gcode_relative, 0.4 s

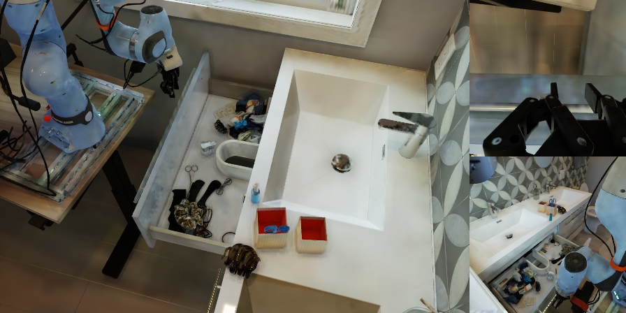R 188 299 -105, 5 0 -100, -16 99 -1, 42. Camera 790 -544 930, -22 52 -82, 92 39 0

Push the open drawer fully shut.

G91 G1 X7.1 Y1.8 Z-7.9 A0.0 B0.0 C-0.2 S41.7
